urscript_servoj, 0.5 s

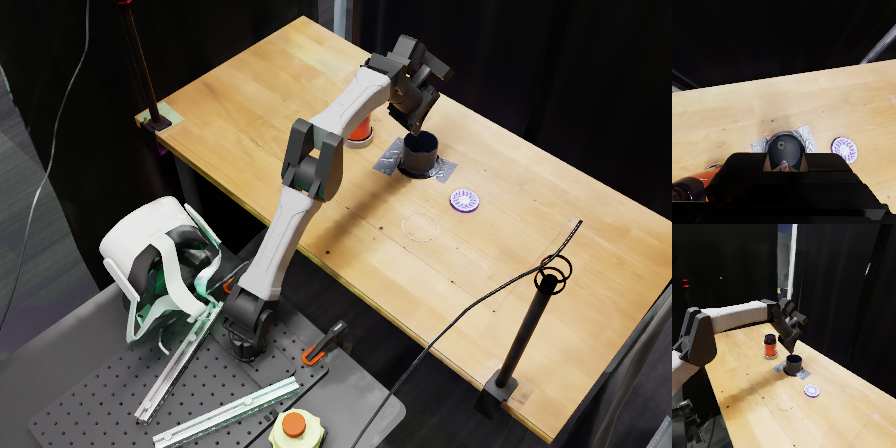R joints 14 142 142 -54 13 16, 571 116 112, 61 -8 -79, -12 -99 1, 9. Camera -297 -553 1137, 43 45 -78, 73 -69 0
servoj([0.2437, 2.4774, 2.4726, -0.9338, 0.2248, 0.2854])
rq_move(225)

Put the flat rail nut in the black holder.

servoj([0.2448, 2.4901, 2.4576, -0.8869, 0.2400, 0.2861])
rq_move(255)
